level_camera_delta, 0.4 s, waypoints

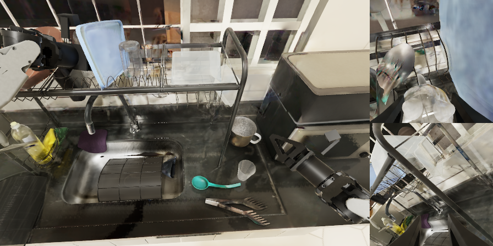R 260 416 310, -54 0 84, 60 71 38, 30. L -290 298 527, 18 57 80, 98 0 -22, 52. Base. Head 0 49. Camera 786, 0 75 66, 100 0 0

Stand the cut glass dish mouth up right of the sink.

R500500500500500500501 L489360477500501501491
